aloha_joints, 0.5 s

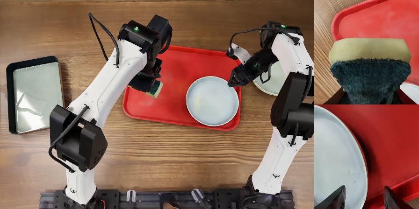R joints -9 130 101 -73 -22 -49, 390 -240 47, -13 41 -90, 59 -70 -40, 40. L joints -30 117 110 -85 -1 -92, 337 63 163, -1 0 -100, 90 -44 -1, 36. Camera 35 32 896, 31 0 -95, -1 -100 0
[-0.523, 2.034, 1.922, -1.476, -0.010, -1.609, 0.39, -0.150, 2.263, 1.762, -1.281, -0.387, -0.847, 0.42]

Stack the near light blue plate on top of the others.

[-0.523, 2.034, 1.922, -1.476, -0.010, -1.609, 0.33, -0.129, 2.240, 1.630, -1.124, -0.390, -0.823, 0.42]
